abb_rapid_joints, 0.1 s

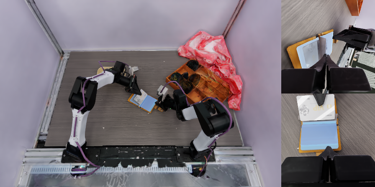R joints 18 95 24 41 -34 -18, 307 -114 22, 50 75 -43, 83 -55 0, 0. L joints -23 131 91 -25 57 -18, 361 -12 50, -12 -87 -49, -27 -45 85, 1. Camera -158 -29 966, 49 1 -87, -1 -100 -2
T_ROB_R: MoveAbsJ [18.3,95.5,23.8,40.8,-33.8,-18.3], vmax, fine, tool0;
T_ROB_R: g_MoveTo 0.0;
T_ROB_L: MoveAbsJ [-23.5,131.0,91.2,-24.6,56.9,-17.8], vmax, fine, tool0;
T_ROB_L: g_MoveTo 0.5;

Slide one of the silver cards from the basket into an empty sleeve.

T_ROB_R: MoveAbsJ [18.5,95.1,24.4,38.8,-32.7,-18.2], vmax, fine, tool0;
T_ROB_L: MoveAbsJ [-24.1,131.4,90.8,-23.0,56.5,-18.5], vmax, fine, tool0;
T_ROB_L: g_MoveTo 0.0;
